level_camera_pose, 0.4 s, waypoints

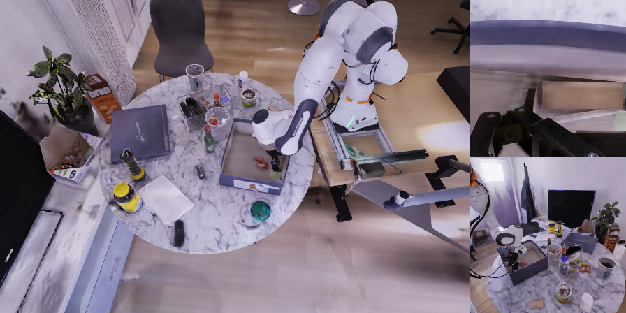R 217 1124 670, 34 94 -4, -11 0 -99, 88. Camera 1136, 0 85 53, 100 0 0
R554781417534594496489500401088

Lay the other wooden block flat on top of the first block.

R554780417534594496488500401088
